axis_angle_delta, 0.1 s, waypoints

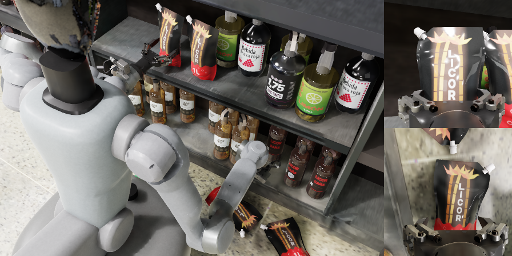R 394 -293 115, 2 13 -99, -100 9 0, 96. L 571 126 598, 96 -21 20, -21 -98 0, 96. Camera -429 -575 1427, 58 35 -73, 52 -86 0

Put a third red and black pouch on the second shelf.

right position: 0.1 0.0 0.0; rotation: 0.34 -0.40 -0.85 0.4; gripper: 9.7
left position: -0.1 0.2 -0.4; rotation: 0.39 0.89 0.25 1.0; gripper: 9.6
